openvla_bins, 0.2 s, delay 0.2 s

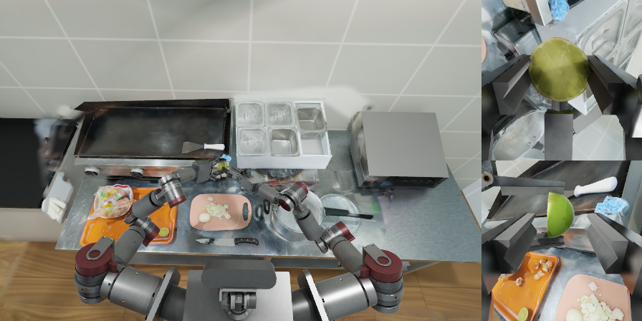R -55 40 1219, -65 -35 67, 73 -3 69, 48. L -88 26 1241, 52 -13 85, 22 -94 -27, 48. Camera 1399, 1 -55 -83

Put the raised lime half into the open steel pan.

128 128 128 128 128 128 146 128 128 128 128 128 128 130
